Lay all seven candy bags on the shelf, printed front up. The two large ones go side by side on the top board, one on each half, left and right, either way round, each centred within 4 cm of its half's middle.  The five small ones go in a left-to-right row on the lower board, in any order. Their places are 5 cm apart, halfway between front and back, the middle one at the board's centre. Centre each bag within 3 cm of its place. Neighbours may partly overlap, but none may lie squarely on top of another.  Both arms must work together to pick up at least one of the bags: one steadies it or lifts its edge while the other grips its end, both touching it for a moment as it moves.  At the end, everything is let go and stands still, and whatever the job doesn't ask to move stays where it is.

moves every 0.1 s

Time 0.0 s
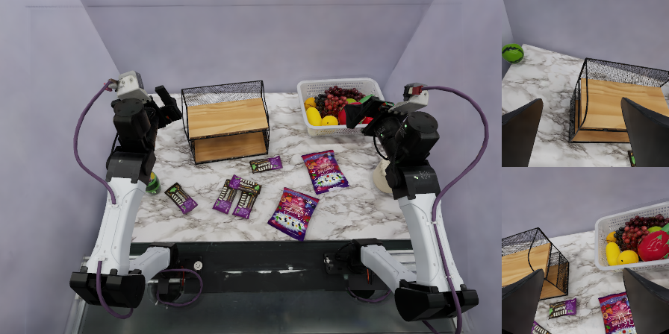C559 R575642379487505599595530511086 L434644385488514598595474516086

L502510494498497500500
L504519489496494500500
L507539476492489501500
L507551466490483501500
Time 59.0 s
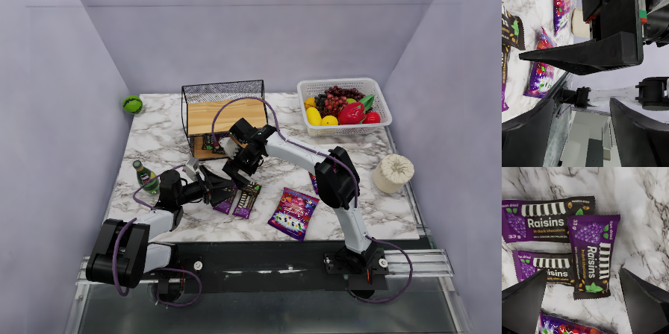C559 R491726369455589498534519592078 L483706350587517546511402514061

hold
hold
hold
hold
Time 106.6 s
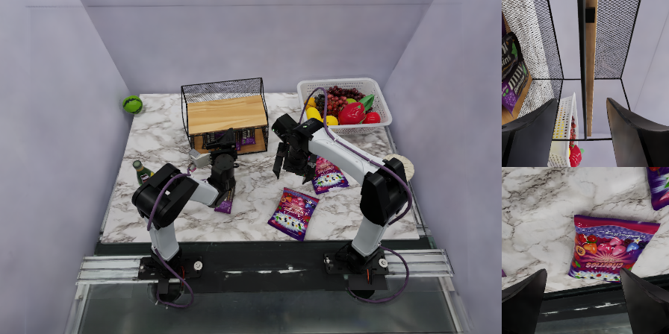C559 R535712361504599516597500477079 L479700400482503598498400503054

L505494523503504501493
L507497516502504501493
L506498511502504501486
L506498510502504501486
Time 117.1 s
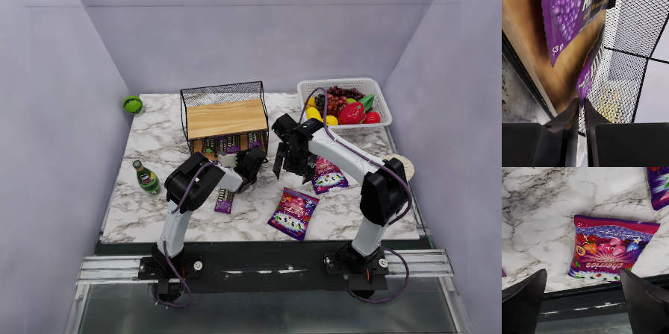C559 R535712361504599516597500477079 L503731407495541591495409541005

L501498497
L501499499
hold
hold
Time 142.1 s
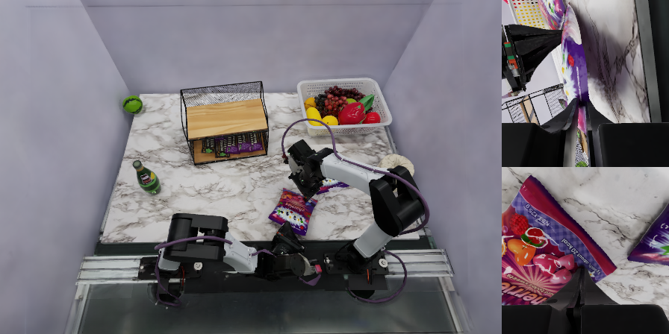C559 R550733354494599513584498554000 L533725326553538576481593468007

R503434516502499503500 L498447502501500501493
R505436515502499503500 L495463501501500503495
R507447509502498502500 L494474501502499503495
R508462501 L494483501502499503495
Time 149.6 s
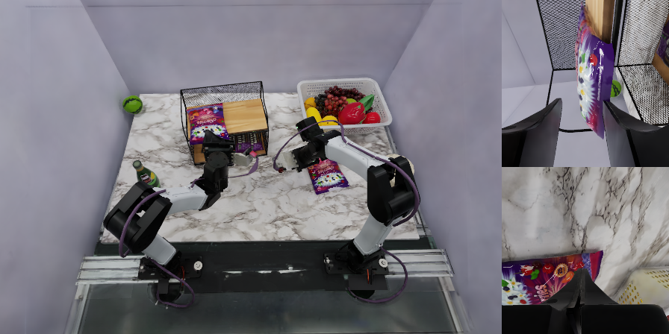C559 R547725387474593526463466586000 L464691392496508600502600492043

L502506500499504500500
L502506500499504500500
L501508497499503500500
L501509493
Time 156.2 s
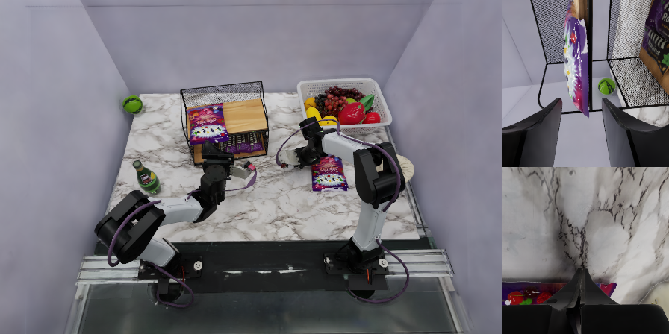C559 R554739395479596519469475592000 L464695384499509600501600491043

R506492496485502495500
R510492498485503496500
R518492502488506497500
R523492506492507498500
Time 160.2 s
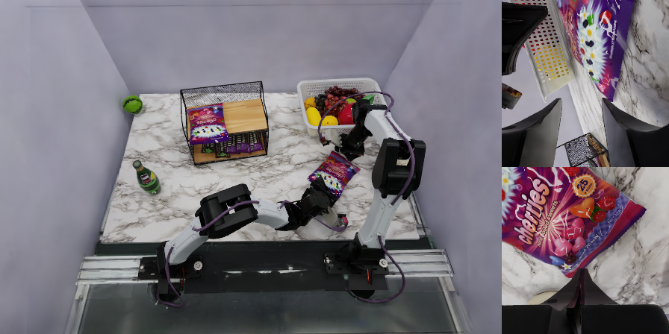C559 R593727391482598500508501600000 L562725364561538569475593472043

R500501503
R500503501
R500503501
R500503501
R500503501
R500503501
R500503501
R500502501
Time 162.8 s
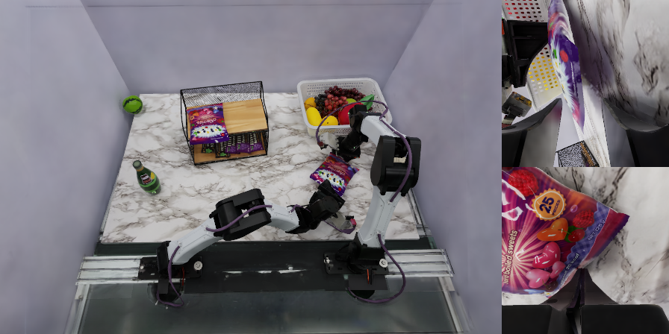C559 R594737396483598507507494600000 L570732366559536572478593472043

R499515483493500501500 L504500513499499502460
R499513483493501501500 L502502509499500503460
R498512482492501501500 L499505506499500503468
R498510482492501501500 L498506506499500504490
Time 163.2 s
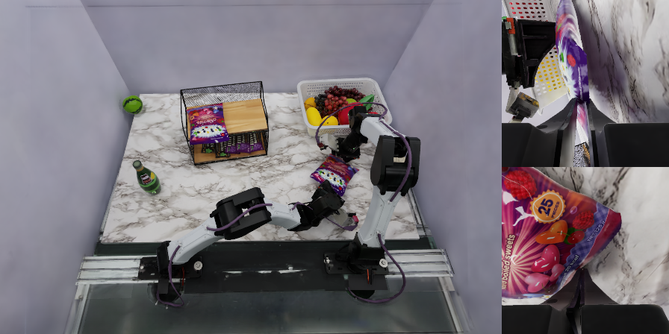C559 R594738397483598507507494600000 L572731367559535573479594472010

R498508482492501501500 L498507506499500504491
R498508482492501501500 L498507506499500504491
R498504482492501501500 L498502505499500504491
R498500482492501501500 L498497505499500503491
R498495482492501501500 L497492505499500503491
R498490483492501501500 L497487505499500503491
R500475485492501501500 L497474505499500503491
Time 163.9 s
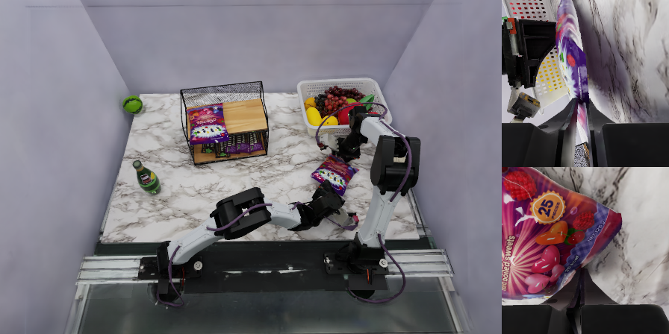C559 R594738397483598507507494600000 L572730367559535573478594472009

R502460487492501501500 L497461505499500503491
R505441491493501501500 L496450505
R508428498496501501500 L496443505
R509433504 L496450504
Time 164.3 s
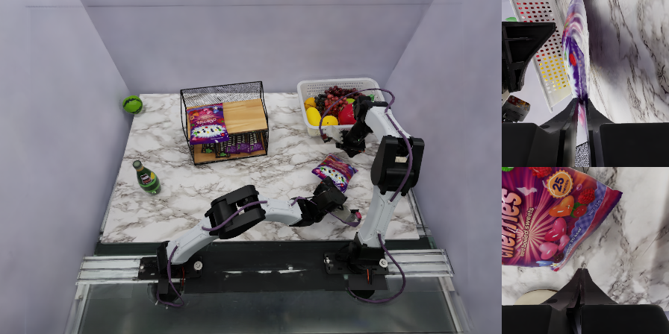C559 R595725396483598502508499600000 L571723367558539571474592471007

R507447501 L497457504
R504464495 L499460505501499497493
R502474494 L500461506502499496494
R503476499 L500460506502499495494
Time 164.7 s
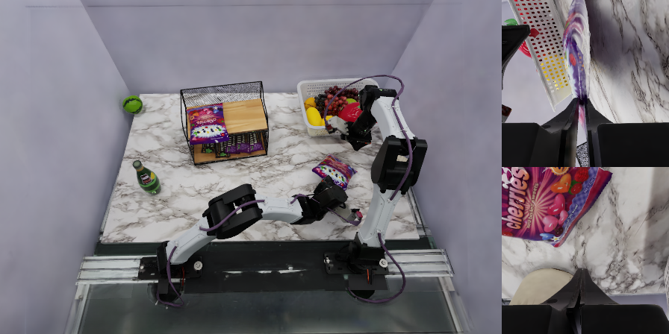C559 R596716396482598498508503600000 L571721367557542570471591470007

R503476501 L500460506502498494494
R504476503503500500500 L500460506503498494494
R503476504503500500500 L500461506503498494494
R503476505504500500500 L500461506503498493494
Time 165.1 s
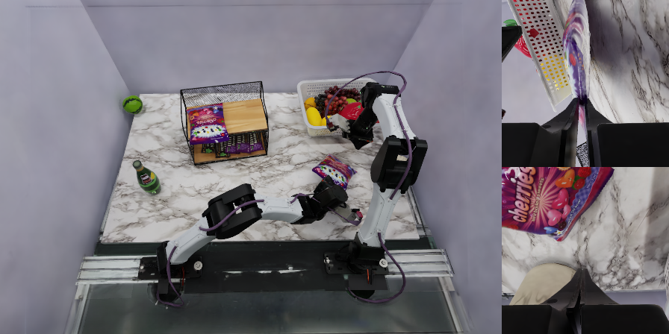C559 R596713396482598497508504600000 L571721367557543570470590469006

R504477505504500500500 L500461506503499493494
R503480504504500500500 L501461506503499493494
R503482504504500500500 L501463506503499493494
R503484504504500500500 L502470506503498493494
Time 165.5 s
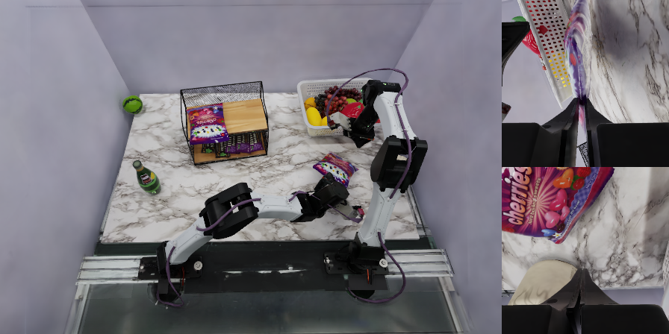C559 R597712395482598497508505600000 L571714367558541571473591470006

R502485504504500500500 L502482504502499495494
R502485505505500500500 L501495502
R503485506505500500500 L500504500
R502486505505500500500 L499505501
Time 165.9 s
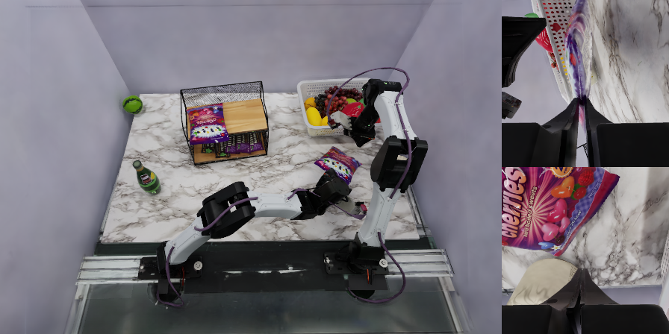C559 R597710396482598498508503600000 L571710368559538571476593471006

R501489503503500500500 L499505501
R500493501 L499505501
R499495500 L499506500
R499497500 L498507500
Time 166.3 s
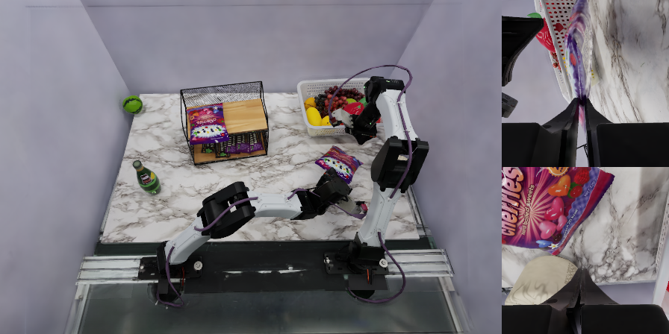C559 R597708397482598500508502600000 L572709368560536572477593471006

L498508500
L498508500
L498508499
L498508499
L499508499
L499508499
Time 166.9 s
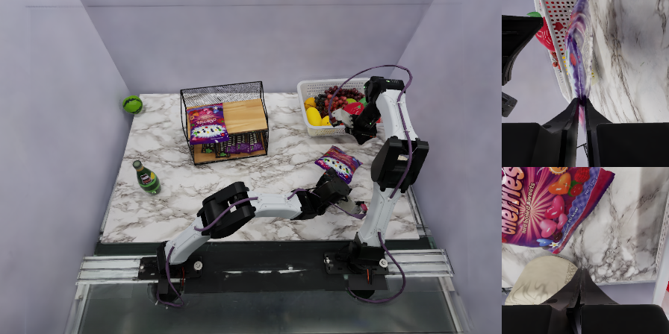C559 R597708397482598500508502600000 L571710368559536572477593471006

L499506499
L499506500
L500505500
L500504500
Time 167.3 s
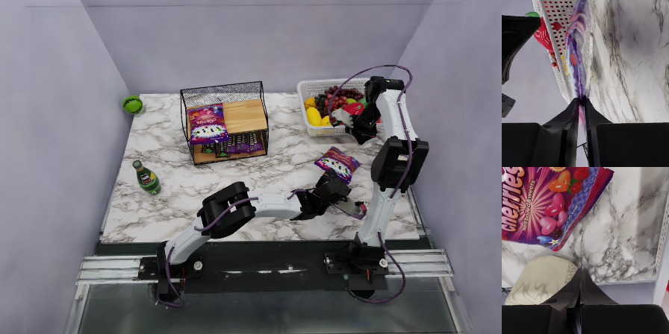C559 R597708397482598500508502600000 L571710368559537572477593471006

L500503500
L500503500
L500503500
L500503500
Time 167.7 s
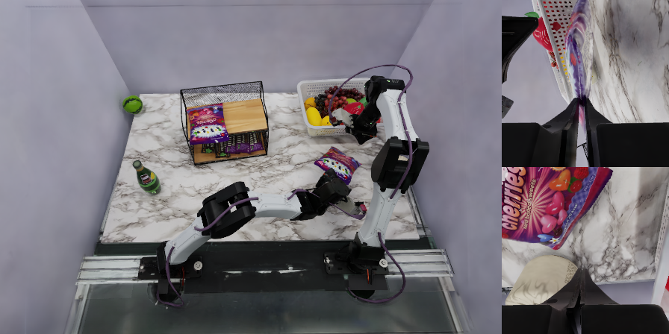C559 R597708397482598500508501600000 L571711368559537572477593471006

L500502500
hold
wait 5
R497497501501505500500 L489494499501497501495
R494494501502510501500 L478489498502495502495
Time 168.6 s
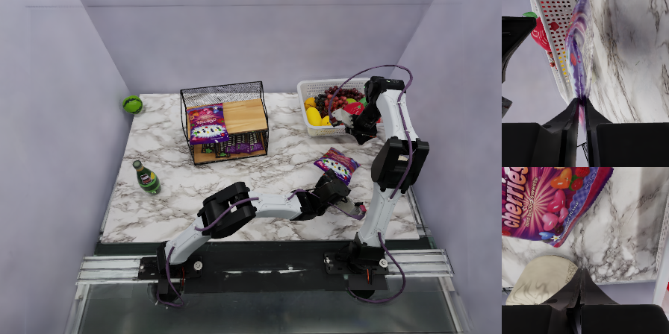C559 R597708397482598500509502600000 L570713368558538572475592471006

R488487501504521503500 L455475495505489503494
R483481501505530504500 L438453493508485502494
R476475502507538505540 L427423498513481499495
R472473503507542506540 L424406503516479497495
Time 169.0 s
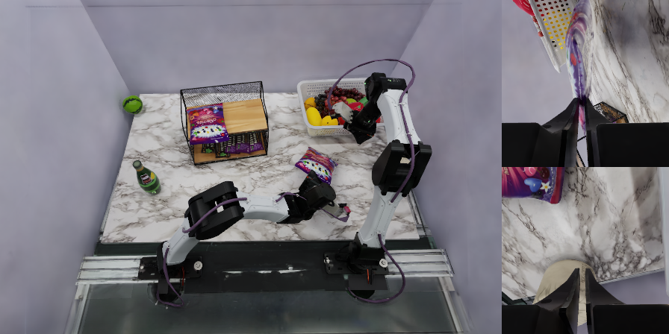C559 R594702395481598508532498595021 L552708367545539580471592472006

R472475504507544507540 L433400513519479496495
R474476505507545507540 L441405519519480498495
R478481506506541507539 L455411524518482499495
R481484506505537506525 L464413526517483499495
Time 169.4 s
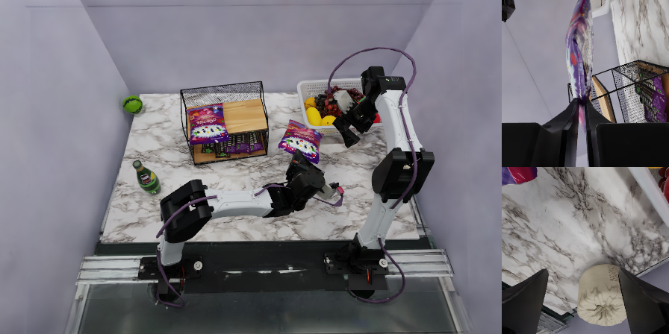C559 R586695394480596521564497577078 L537684373531523592476596484006

R487488507504530505500 L465417524515484496495
R491492508504524503500 L462415520514485491495
R497495508503517501500 L448429518512484489495
R500498508503511499500 L437439519511482487495
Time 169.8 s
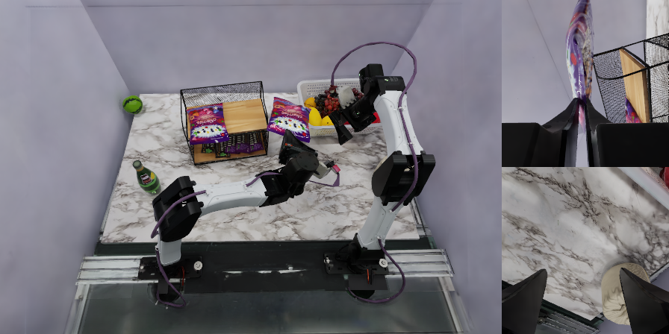C559 R583693394480595525578500562079 L526667380517512598480598492006

R502498508503507498500 L430455519509481487495
R502498509503505498500 L427473517506481488495
R502498508503504498500 L431494517503482490495
R502498508504503498500 L436506517502483491495
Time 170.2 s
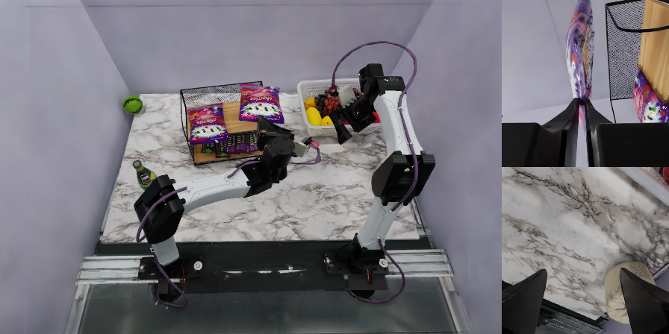C559 R583693394481595526580499560079 L505662387497505600489599495006

R502498508503502498500 L452522517500486490495
R502498506503501498500 L466534517499489489495
R501499503 L485537515499494489495
R501499502 L500541515499498491495
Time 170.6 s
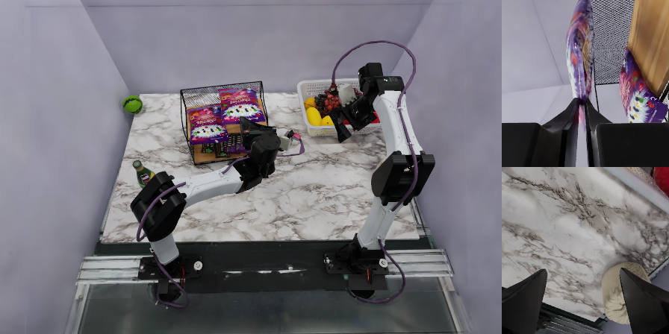C559 R583692396484594529581496558079 L493671393485507599496600492006

L508539512499500493495
L510533509499501494495
L508525506500502494495
L505520505501502494495
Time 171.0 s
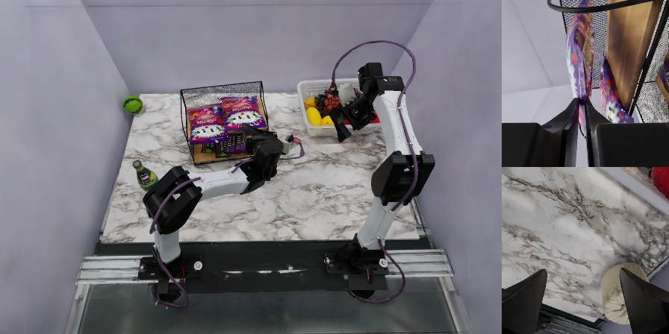C559 R583692396484594529581496558079 L495681396484509598497600491006

L503521505501502495495
L503524505501502496495
L504524504501502496495
L504522503501502496495
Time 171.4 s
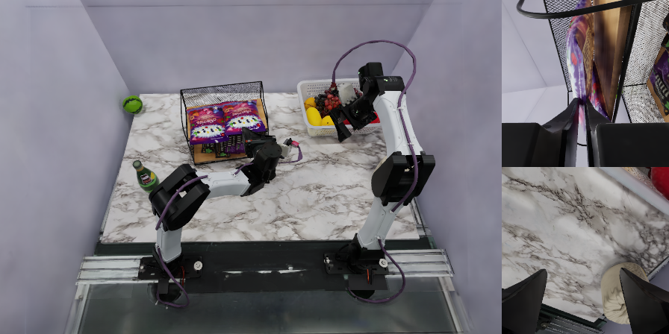C559 R583692396484594529581496558079 L495688397483509598498600491006

L504517502501502496514
L504513502501502497509
L503512501499502498537
L503511501499502499527
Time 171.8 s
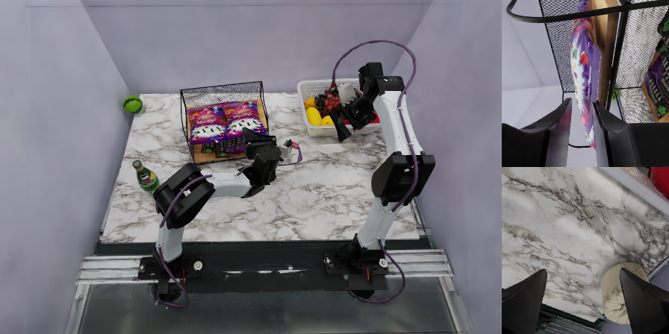C559 R583692396484594529581496558079 L495690397484507598501600493032

L502509501498502499521
L502508501
L502509501498502500500
L502509500498502500500
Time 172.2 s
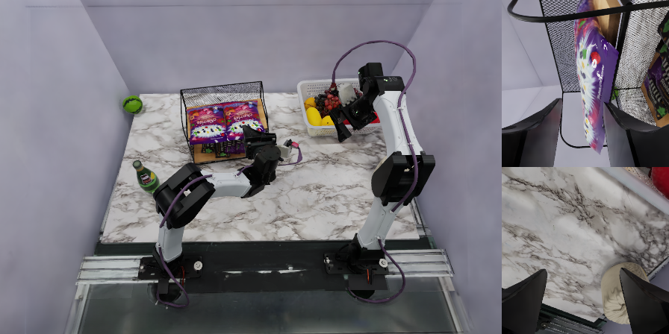C559 R583692396484594529581496558079 L495690397484507598502600493043

L502509500498502500500
L503512495
L503514491
L505512477
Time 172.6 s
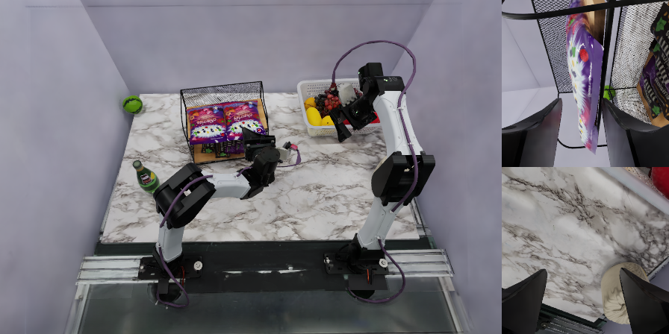C559 R583692396484594529581496558079 L494694396485509598501600491043

L508507464
L510498454500501500529
L510488448502500498529
L504479456503498496533
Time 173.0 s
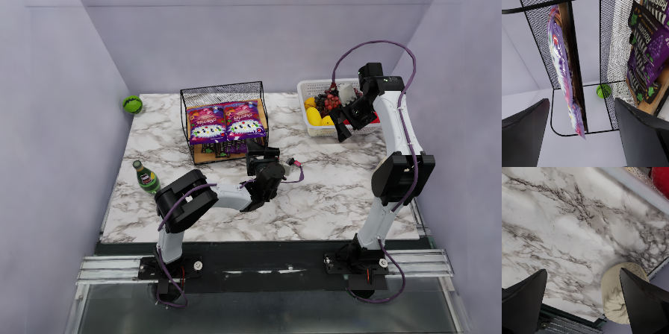C559 R583692396484594529581496558079 L498698385489511599498599489073

L499477465503496496514
L495484478502496498509
L494490486501496500500
L495494490500497501500
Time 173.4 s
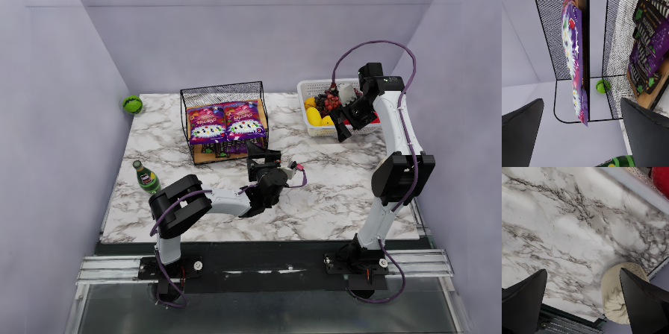C559 R583692396484594529581496558079 L498695380487509599502600491084

L497493492
L498492492
L499491492
L499491493
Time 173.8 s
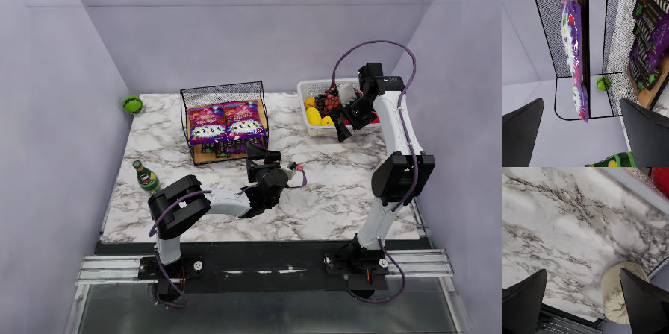C559 R583692396484594529581496558079 L498694378486509599501600491084

L499493496
L499497498
hold
hold
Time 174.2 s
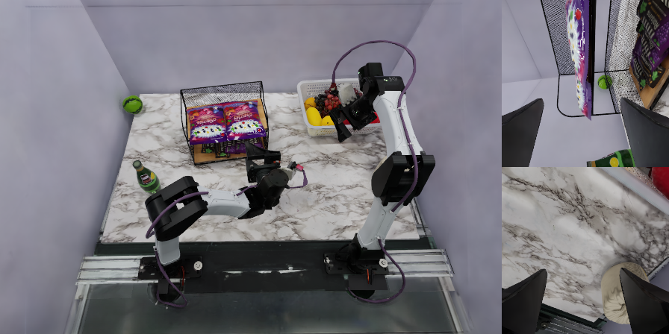C559 R583692396484594529581496558079 L497693377485509598501600491084

hold
hold
hold
hold
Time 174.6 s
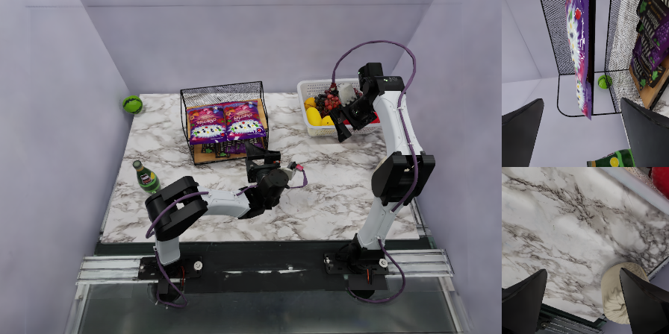C559 R583692396484594529581496558079 L497693377485509598501600491084

hold
hold
hold
hold
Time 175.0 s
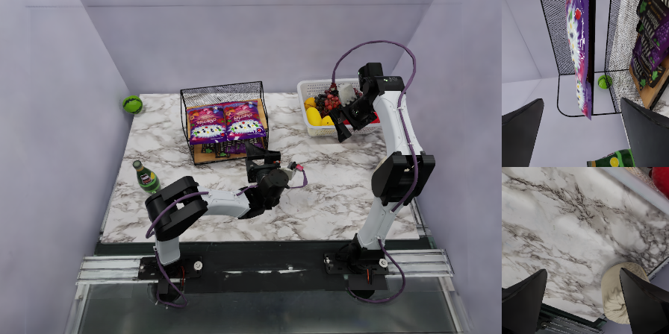C559 R583692396484594529581496558079 L497693377485509598501600491084

hold
hold
hold
hold
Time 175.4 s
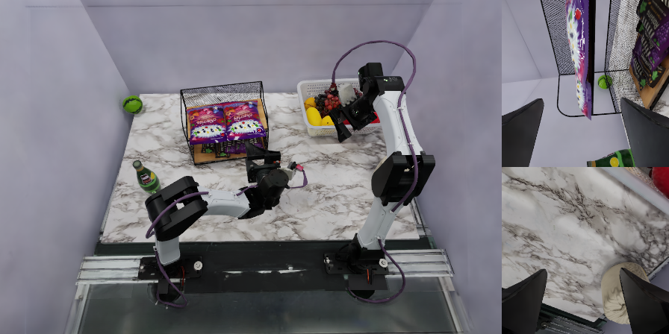C559 R583692396484594529581496558079 L497693377485509598501600491084

done
